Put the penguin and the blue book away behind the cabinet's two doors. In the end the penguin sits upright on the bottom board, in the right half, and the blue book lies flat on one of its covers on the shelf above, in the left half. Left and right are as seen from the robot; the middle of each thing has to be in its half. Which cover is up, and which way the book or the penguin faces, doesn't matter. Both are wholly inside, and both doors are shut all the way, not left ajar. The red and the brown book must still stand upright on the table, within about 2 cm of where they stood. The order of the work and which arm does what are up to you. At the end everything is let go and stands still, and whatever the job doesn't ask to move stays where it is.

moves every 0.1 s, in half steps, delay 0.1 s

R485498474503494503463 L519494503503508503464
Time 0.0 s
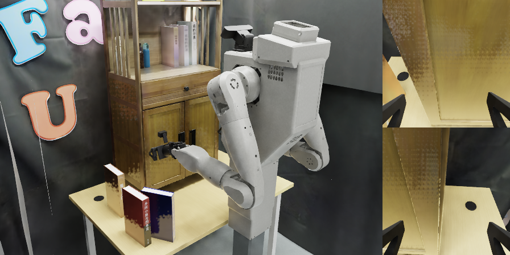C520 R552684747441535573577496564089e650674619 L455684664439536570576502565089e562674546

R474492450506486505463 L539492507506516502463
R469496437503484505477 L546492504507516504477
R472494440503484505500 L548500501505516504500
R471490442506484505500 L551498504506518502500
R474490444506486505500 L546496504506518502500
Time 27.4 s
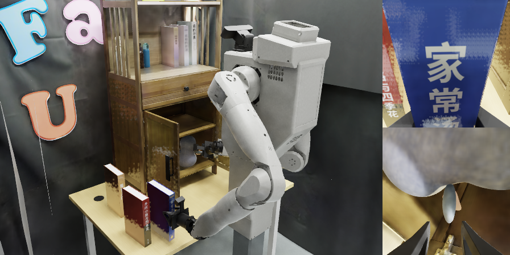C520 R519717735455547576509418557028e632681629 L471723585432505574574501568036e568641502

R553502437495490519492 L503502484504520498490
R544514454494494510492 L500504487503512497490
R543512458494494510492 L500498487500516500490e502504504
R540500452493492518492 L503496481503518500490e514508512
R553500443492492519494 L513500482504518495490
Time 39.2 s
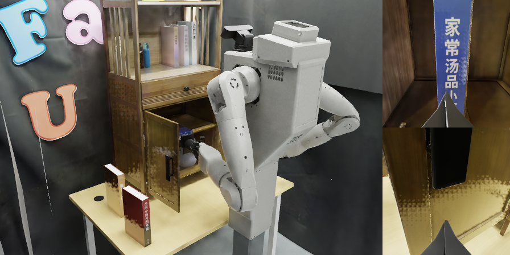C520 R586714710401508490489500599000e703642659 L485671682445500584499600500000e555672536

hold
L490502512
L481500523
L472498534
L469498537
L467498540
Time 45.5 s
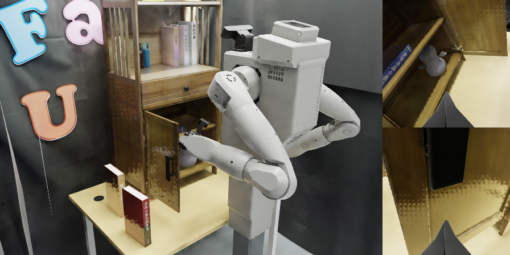C520 R586714711401508490490500599000e700647651 L508652627523531592586537466000e579644510

L445512444504494477500
L445514454505496481500
L445512451505498481500e484538528
Re493508486 L446516449503498481500e488546542
Re492510485 L441510458507492480500
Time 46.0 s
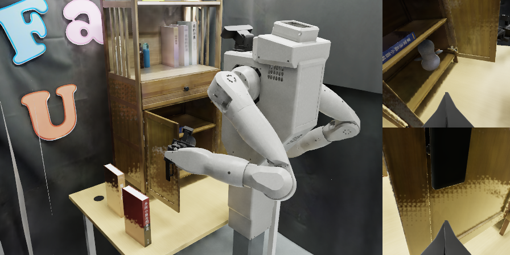C520 R586715710401509489489500599000e699647650 L494655613525523594593521470000e578649515

L465506476503496487500
L458510488500500487500e464530512
L442508498505500481500e442544519
L429506503508498481500
L443504525506500487500
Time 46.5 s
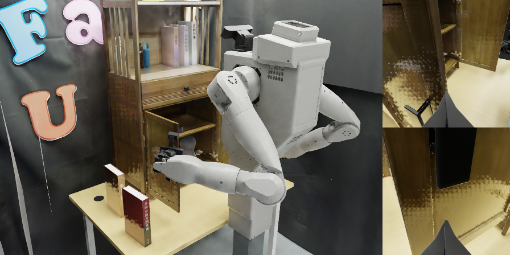C520 R586715710401508490490500599000e699648649 L484657609526515596596508473000e572657520

L453502547505502488500
Re492508488 L456500562506502490500
R474500484e485516474 L490496562504500495500
R449500468499506502500 L526498556501496498500
R434498455499506502500 L551500551
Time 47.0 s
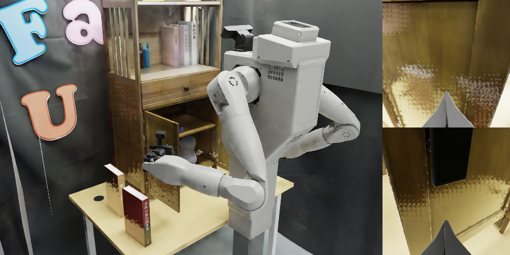C520 R583715709401510491491500600000e696650645 L476657623526509596596502474000e561665526

R428496455499508502500 L550502552498492499500
R429496466499510502500 L541500557499490502500
R428492474500510503500 L541498557500490500500
R424492478500510503500 L534500562501490498500
R422494484500512503500 L530500564500488500500
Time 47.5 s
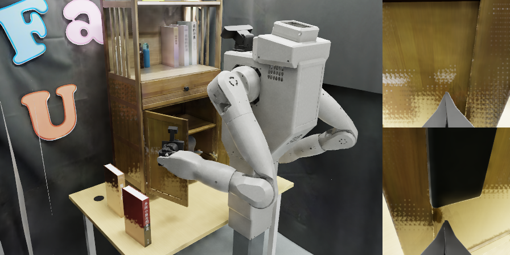C520 R566716700401510498498500600000e689656636 L487658637518508598598501481000e571665532

R421494488500512503500 L524498565500488500500
R420492493500512503500 L519496568500490500500e508504515
R421492501500512503500 L512496570500490500500e494508508
R422492505500512503500 L512498567499492502500
R422492513500512503500 L503498568499490502500
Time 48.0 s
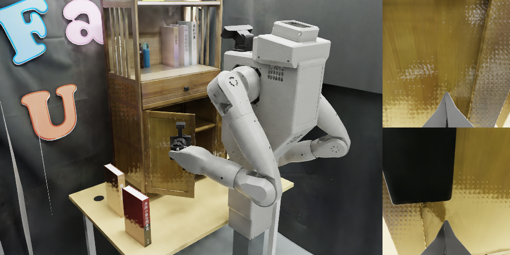C520 R547716698401510509509500600000e677664630 L492658655509509599600500491000e575667539

R421492517500512503500 L496496570500488500500e479518522
R421492520500514503500 L494494573502488501500e469520516
R426494526499514502500 L490498568500492503500
R426496529499512502500 L482502568499490502500
R426496535502512501500 L476500572500486500500e464528537
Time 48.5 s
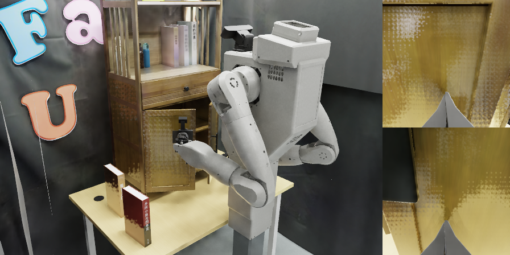C520 R529715702402509519519500598000e662672628 L490657672498508600600501502000e570672546

R430494543502514501500 L475496570500488500500e452526533
R436494545500514503500 L469500562499492502500
R443494543500512503500 L462500554499490502500
R460496532499508502500 L474498541500490503500e465516523
R468496528500506500500 L483496533502494501500e464512509
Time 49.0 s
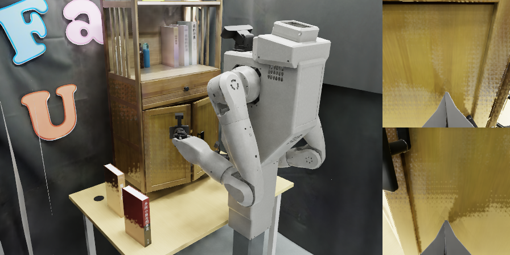C520 R515715712405508529529500596000e648678630 L483657687487507599599500513000e562677555

R473498527500506500500 L482502524499498502500
R475500523500506500500 L478506520497496500500
R478496520 L482498521500496500500
R482496516500504500500 L486498517500496500500e476506504
R489498509 L492502509e474504491
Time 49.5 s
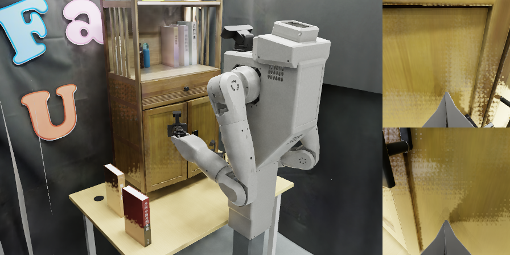C520 R511715717406509532532500595000e642680632 L479657692484507598599500516000e557679559

R489498509 L494502508
R489500509500502500500 L489504507499498502500
R487498513 L488502511
R488498514499504502500 L488500511
R491498511 L489500509e482504500
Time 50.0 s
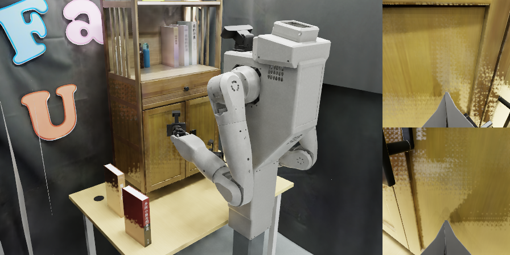C520 R509715719406509534534500594000e640680633 L478657694484508598599500516000e554680559

R493498505 L493500505e484502494
R495498503 L492500504
R495498503 L492500504
R495498503 L492500504
R495498503 L492500504
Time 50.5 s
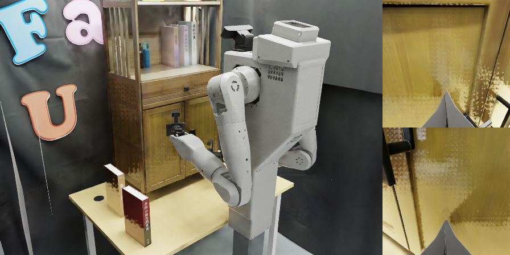C520 R509715719406509534534500594000e641680632 L478657694485508599599500515000e553680557

R495498503 L492500504
R495498503 L492500504
R495498503 L492500504
R495498503 L492500504
R495498503 L492500504
R495498503 L492500504
R495498503 L492500504
R495498503 L492500504
R519492490 L502494476
R545484475 L511486449
R546488470 L517490452
R553478471500500497540 L522478448497498500540
R557456472501500498540 L520456441497500500540
R560428469502500501540 L524430434502500501540
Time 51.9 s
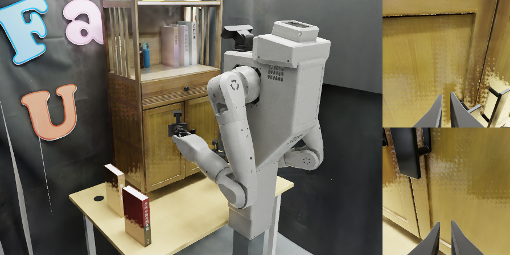C520 R518708713406509534534500594033e649677626 L481650683483508598598500517029e558677550

R561434465500500500540 L523434436500500500540
R539464475498500499540 L518464463498500499540
R516488490500498500530 L509490486499502502534e497494482
R502502501500500500513 L500504500499500502518e489498491
L500504500500500500507
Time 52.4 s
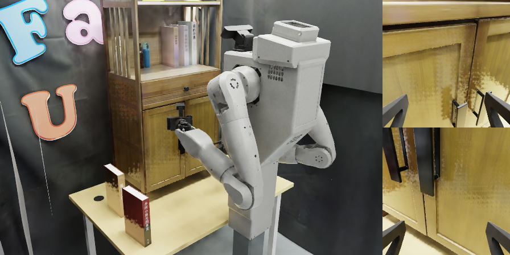C520 R526700709406509534534500594089e658672621 L484642675482508598598501518089e561674544

hold
hold
hold
hold
hold
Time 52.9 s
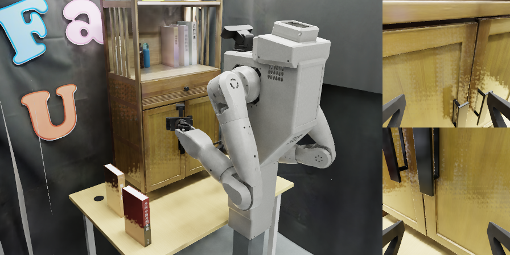C520 R526700709406509534534500594089e658672621 L484642675482508598598501518089e560674543

hold
hold
hold
hold
hold
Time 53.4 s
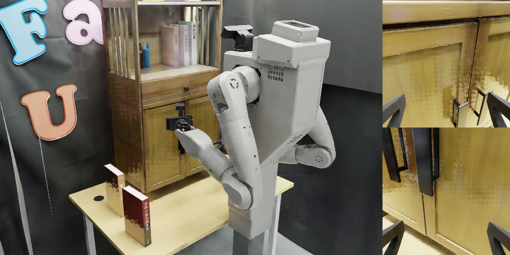C520 R526700709406509534534500594089e658672621 L484642675482508598598501518089e560674543

hold
hold
hold
hold
hold
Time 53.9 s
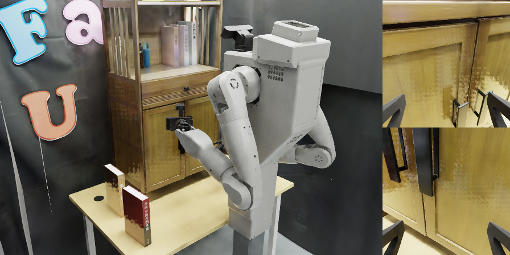C520 R526700709406509534534500594089e658672621 L484642675482507598598501518089e560674543

done
